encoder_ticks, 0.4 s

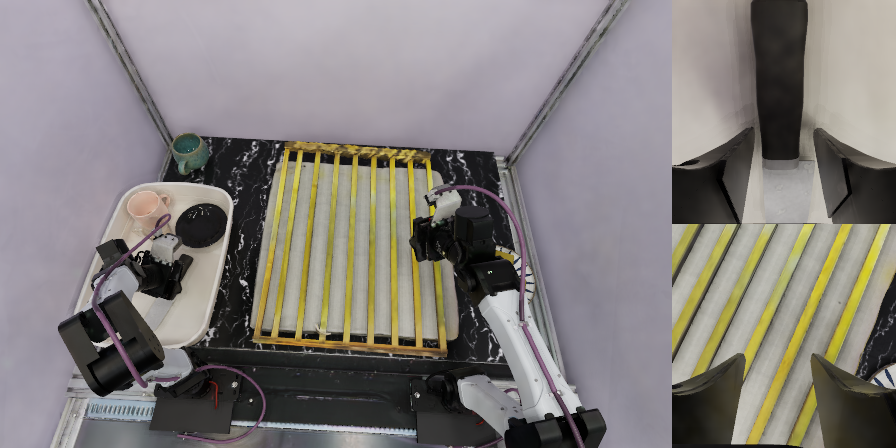R joints 13 65 59 -31 -9 -6, 318 -208 229, 74 32 -59, 40 -92 0, 54. L joints 37 84 40 -27 23 49, 238 436 26, 48 -14 -87, -28 -96 0, 52. Camera -88 -7 985, 49 1 -87, 5 -100 2
2196,2785,2721,1696,1951,1978,54,2469,3008,2506,1741,2312,2607,52

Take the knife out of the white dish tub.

2196,2785,2721,1696,1951,1978,54,2469,3018,2499,1764,2312,2608,10
